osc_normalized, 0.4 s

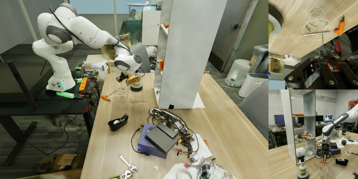R 448 40 195, -41 45 -79, -75 -66 1, 10. Camera 579 -1000 872, -1 80 -59, 100 1 0

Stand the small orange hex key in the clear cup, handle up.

[-0.004, 0.003, -0.223, 0.009, -0.007, -0.003, 0.99]
